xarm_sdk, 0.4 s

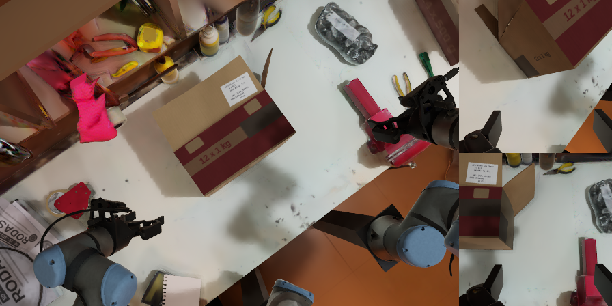R 376 -315 548, 48 2 -88, 1 -100 -1, 87. L 510 301 394, -3 -50 -87, -62 -67 41, 87. Camera 430 92 1373, 10 -7 -99, -59 -81 0
right.set_servo_cartesian([375.7, -314.9, 548.1, -179.3, -28.5, 0.4])
right.set_gripper_position(848)
left.set_servo_cartesian([510.1, 301.5, 393.6, 154.8, -16.8, -34.7])
left.set_gripper_position(847)

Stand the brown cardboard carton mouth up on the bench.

left.set_servo_cartesian([556.7, 244.2, 250.7, 136.6, -23.0, -50.2])
